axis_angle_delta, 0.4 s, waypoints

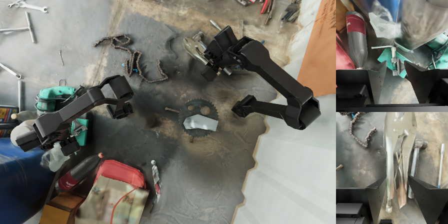R 205 -123 157, 22 28 -94, 78 -62 0, 44. L -125 534 168, -21 39 -90, 87 49 1, 40. Camera -50 55 861, 4 3 -100, 0 -100 -3

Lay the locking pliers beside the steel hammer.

right position: 0.0 0.1 -2.8; rotation: -0.31 0.59 0.75 0.1; gripper: 0.0
left position: 0.0 0.0 0.0; gripper: 4.0
